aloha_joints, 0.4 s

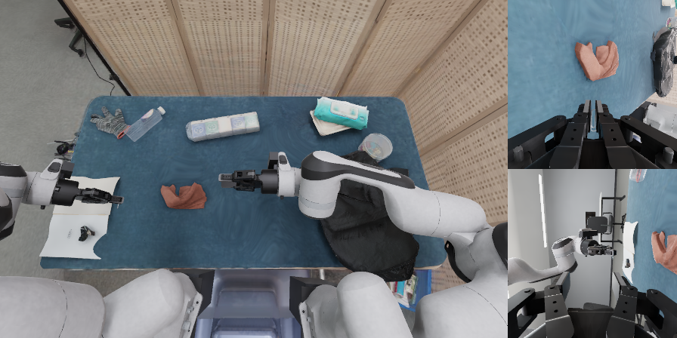R joints 109 -88 -105 -155 30 167 -87, 343 102 199, -7 100 1, 0 1 -100, 50. L joints 35 12 20 -136 -32 100 28, 276 456 125, 5 -77 -64, 4 -64 77, 6. Camera 134 2 851, 36 2 -93, 8 -100 0
[0.618, 0.215, 0.356, -2.368, -0.565, 1.754, 0.496, 0.07, 1.897, -1.531, -1.827, -2.702, 0.517, 2.911, -1.526, 0.59]

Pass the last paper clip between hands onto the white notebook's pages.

[0.625, 0.142, 0.449, -2.435, -0.317, 2.193, 0.465, 0.00, 1.902, -1.488, -1.810, -2.700, 0.595, 2.895, -1.582, 0.59]
